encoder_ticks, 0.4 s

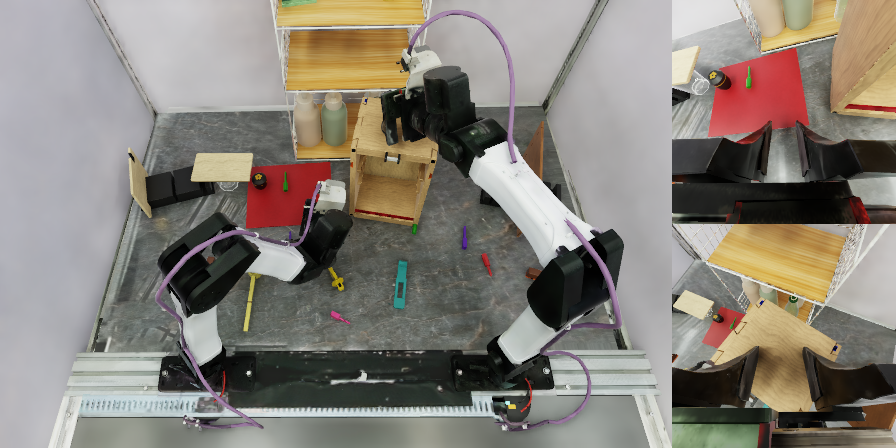R joints 25 94 91 -25 3 0, 436 -99 289, 82 36 -45, 40 -92 0, 70. L joints -49 106 43 30 -48 -12, 356 80 47, 93 6 -36, -2 -98 -21, 35. Camera -189 12 955, 50 2 -87, 0 -100 -3
2328,3115,3087,1759,2078,2048,70,1492,3251,2537,2387,1503,1916,35

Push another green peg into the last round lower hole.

2327,3124,3090,1734,2071,2048,70,1639,3239,2532,2470,1640,1969,36
